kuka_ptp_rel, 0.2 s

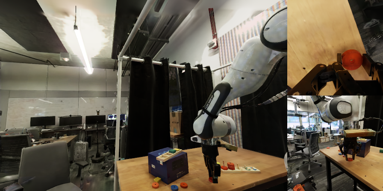R joints -26 -13 19 -156 7 145 -72, 395 -51 49, 1 -1 -100, -86 51 -2, 36. Camera -57 508 389, 90 -40 15, -40 -92 -5

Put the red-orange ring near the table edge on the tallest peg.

PTP_REL {A1 -1.52, A2 1.77, A3 -1.90, A4 2.89, A5 -1.32, A6 -1.40, A7 -2.44}
GRIP(0.5)
